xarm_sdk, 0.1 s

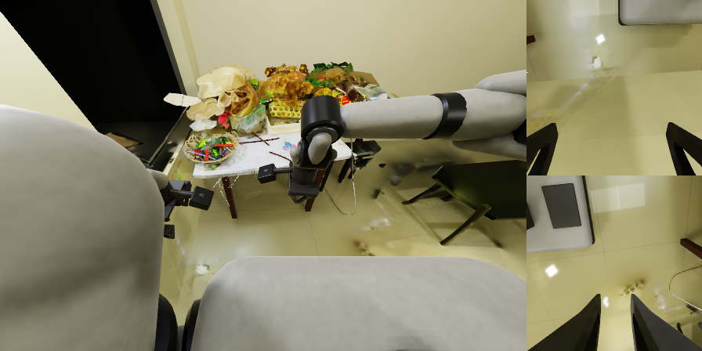R 349 -34 191, 5 0 -100, 99 -9 5, 24. L 281 282 189, -1 0 -100, -100 3 1, 89. Base. Camera 63 61 574, 69 0 -72, 0 -100 0
right.set_servo_cartesian([349.2, -34.0, 190.9, 177.1, -0.2, 84.8])
right.set_gripper_position(231)
left.set_servo_cartesian([280.9, 282.2, 189.5, 179.6, -0.2, -91.6])
left.set_gripper_position(842)
base.move(0.0, 0.0, 0.0)

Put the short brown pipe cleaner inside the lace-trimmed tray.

right.set_servo_cartesian([349.1, -34.0, 190.8, 177.1, -0.2, 84.8])
right.set_gripper_position(225)
base.move(9.9, 0.0, 0.0)
